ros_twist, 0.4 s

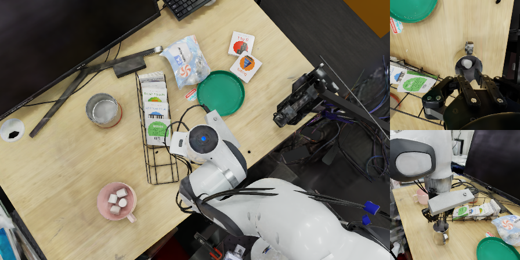R 411 -70 107, 2 -1 -100, -98 21 -2, 30. Camera 327 44 1170, 14 -15 -98, -71 -71 1

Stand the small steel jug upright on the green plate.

twist: {linear: {x: 0.000, y: 0.000, z: -0.001}, angular: {x: 0.00, y: 0.01, z: 0.00}}
gripper: {position: 0.030}
